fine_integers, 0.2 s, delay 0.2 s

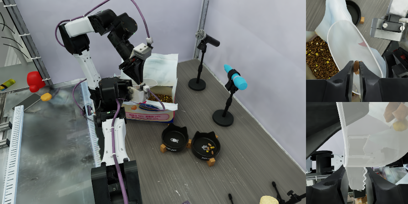R 86 113 312, 47 86 -19, 4 -23 -97, 26. L 168 57 340, 37 -62 -69, -85 -52 0, 7. Camera 8 -529 843, 24 65 -72, 94 -34 0
8578,11309,31175,-17535,3150,-4680,2596,16836,5697,34000,22545,-12592,9545,725

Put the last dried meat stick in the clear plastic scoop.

8585,11301,31179,-17527,3155,-4687,0,16870,5206,35378,22502,-12526,9537,2258
